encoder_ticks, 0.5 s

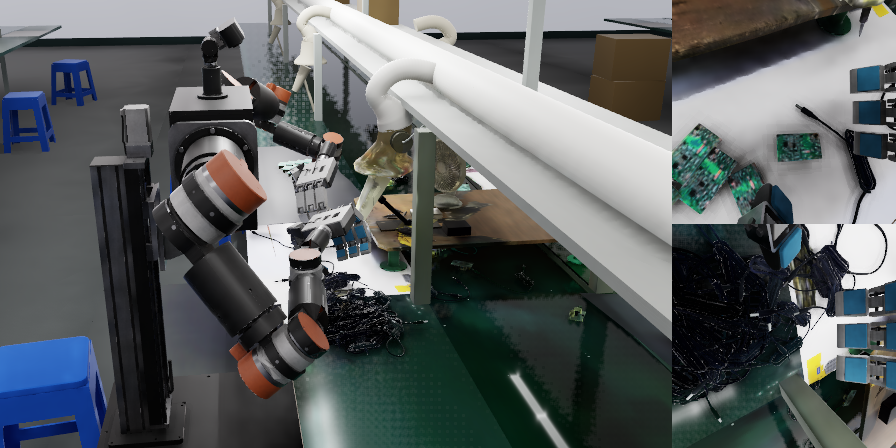R joints 130 -66 3 110 -52 -17 -107, 273 -84 114, 29 -1 -96, -77 -59 -23, 53, tips -100 -59 140, -108 -125 141, -84 -144 139, -57 -160 136. L joints -136 -33 -22 87 -143 -78 -56, 280 356 78, 35 6 -93, 11 -99 -2, 80, tips -102 53 142, -122 151 144, -92 165 142, -61 175 139. Camera 42 -1768 838, 13 93 -34, 99 -14 0
3525,1292,2088,3299,1459,1859,828,53,-100,-59,140,-108,-125,141,-84,-144,139,-57,-160,136,498,1669,1801,3035,416,1164,1412,80,-102,53,142,-122,151,144,-92,165,142,-61,175,139

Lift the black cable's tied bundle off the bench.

3525,1292,2088,3299,1459,1859,828,54,-100,-59,140,-108,-124,141,-83,-144,139,-56,-159,135,507,1614,1814,3020,417,1184,1357,69,-101,57,140,-114,139,143,-85,152,141,-55,162,136
